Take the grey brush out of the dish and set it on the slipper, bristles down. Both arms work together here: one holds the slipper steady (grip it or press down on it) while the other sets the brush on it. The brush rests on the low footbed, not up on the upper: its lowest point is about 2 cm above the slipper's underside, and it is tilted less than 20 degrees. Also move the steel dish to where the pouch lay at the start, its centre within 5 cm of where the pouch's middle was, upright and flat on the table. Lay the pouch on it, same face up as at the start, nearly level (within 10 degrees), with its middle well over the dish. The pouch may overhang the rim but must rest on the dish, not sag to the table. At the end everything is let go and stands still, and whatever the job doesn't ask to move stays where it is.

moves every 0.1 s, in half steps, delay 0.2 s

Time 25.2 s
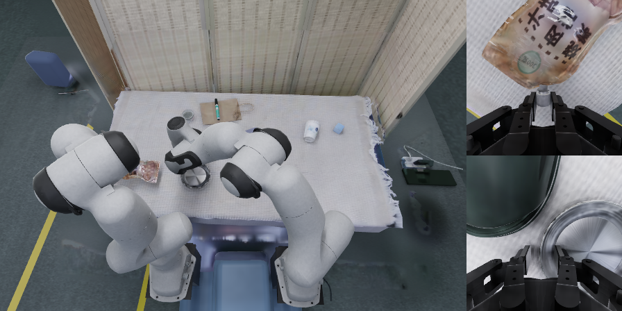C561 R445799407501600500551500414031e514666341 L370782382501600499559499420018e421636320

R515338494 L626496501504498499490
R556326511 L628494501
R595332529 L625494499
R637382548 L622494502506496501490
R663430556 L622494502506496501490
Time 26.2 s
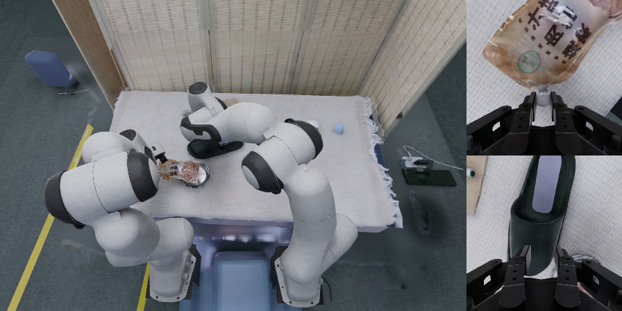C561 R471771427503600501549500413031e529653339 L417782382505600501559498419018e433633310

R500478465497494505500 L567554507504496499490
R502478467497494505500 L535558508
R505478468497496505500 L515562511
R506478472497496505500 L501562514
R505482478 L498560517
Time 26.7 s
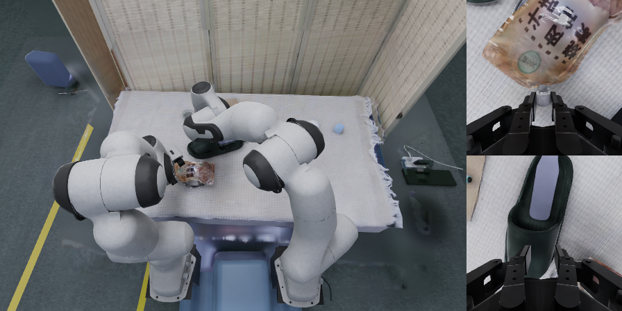C561 R471771426503600501550500413031e530653339 L430786381506600504560500420018e436633312

R505490485 L500548518
R503498493 L503536522
R500504500 L504526526
R499508504 L504520526
R497506507 L502518526
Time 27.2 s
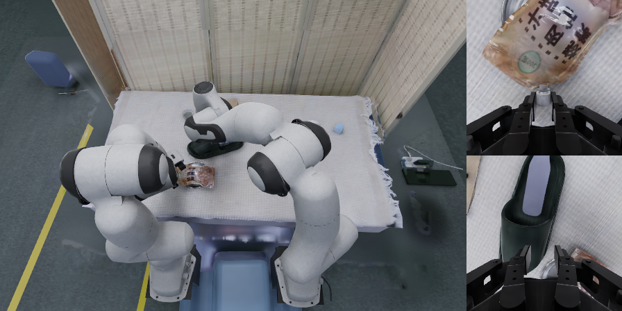C561 R473768422501600500551500414031e532650336 L430792379506600503560499420018e436635320

R496506507 L503520520
R495506505 L500520508
R495506505 L498518500
R495506505 L497512495
R495504505 L497504495
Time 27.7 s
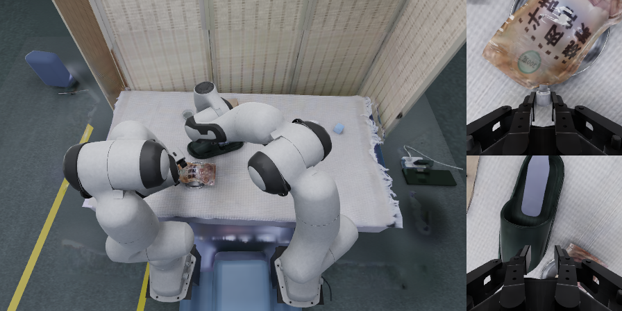C561 R473768422500600500551500414031e532650336 L431794383505600504560500420018e436636324

R496504507 L497496497
R496502507 L497496497
R496500507 L497496497
R497498505 L497496497
L497496497
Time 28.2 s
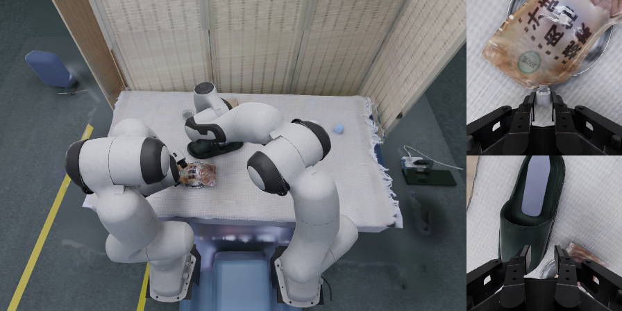C561 R472769423500600500551500414031e532650337 L430795383505600503560499420018e435637326

L499496496
L499496496
L499496496
L499496496
L499496496
L501496496
L501496496
L501496496
L501496496
L501496496
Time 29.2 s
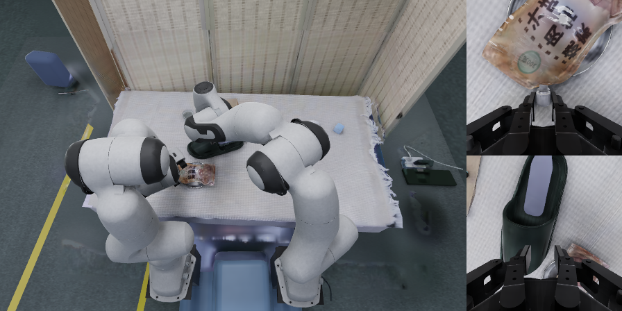C561 R472769423500600500551500414031e532650337 L430795383505600503560499420018e435637326

L501496496
L501496498
hold
L500498500500500500534
L500498502500500500534
L500498502500500500534
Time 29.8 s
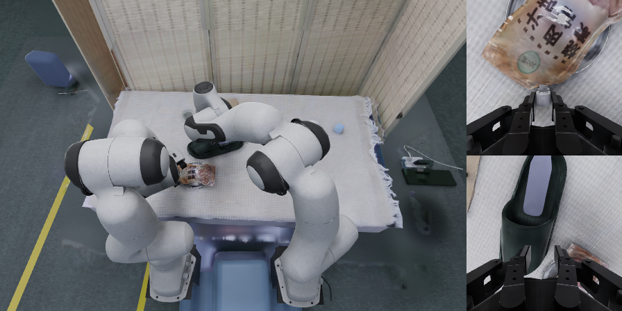C561 R472769423500600500551500414031e532650337 L430794382505600503560499420018e435636325

L500498502500500500524
L495468495498500500511
L489436490
L482388486497498505500
L479348482498496509500
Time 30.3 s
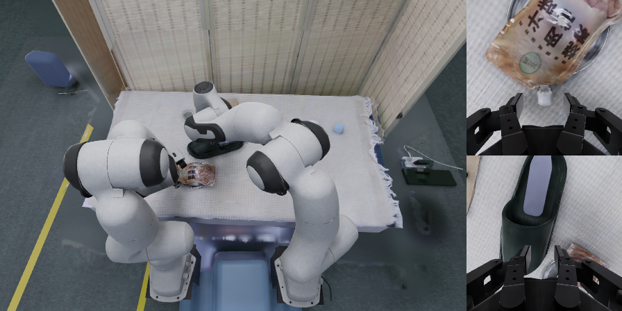C561 R472769423500600500551500414031e532650337 L429792382505600502559499419052e436635318

L481346480498496511500
L481360480500496510500
L488412482502496508500
L493460487499496506500
L498496490
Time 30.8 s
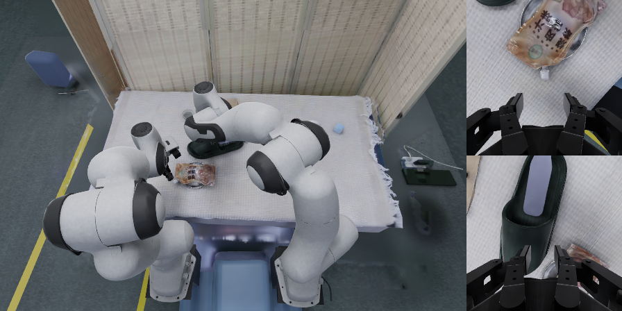C561 R472769423500600500551500414031e532650337 L426766381502600500559499420052e438632292

L499514496497498505500
L498516500
L497512505
L497510507
L498510509
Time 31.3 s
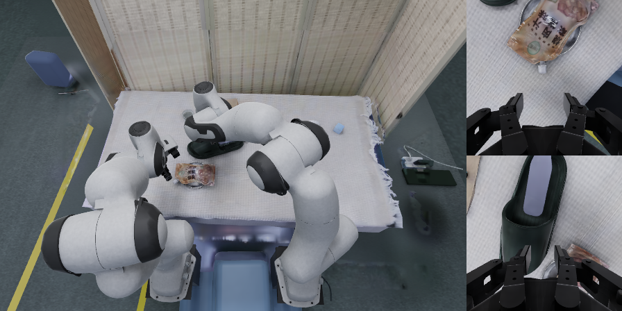C561 R472769423500600500551500414031e532650337 L426765379501600500560500420052e440633284

L498510509
L497508507
L499506506
L499500506
L499496506
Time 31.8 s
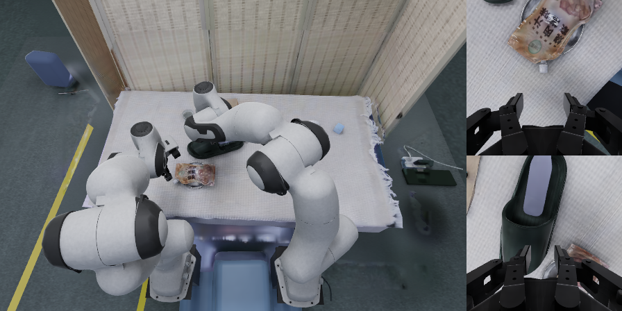C561 R472769423500600500551500414031e532650337 L426766379500600500560500420052e440633285

L499494506
L499494502
L500496500
hold
hold
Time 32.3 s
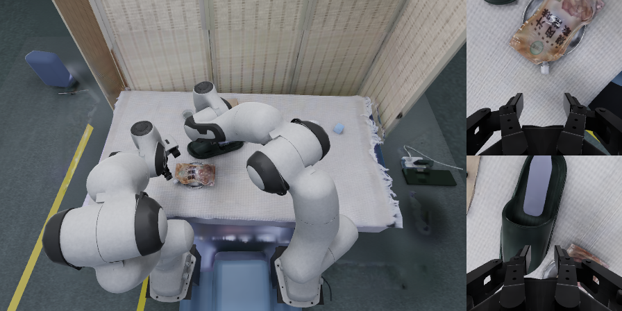C561 R472769423500600500551500414031e532650337 L426766380500600501560501420052e439633286

hold
hold
hold
hold
hold
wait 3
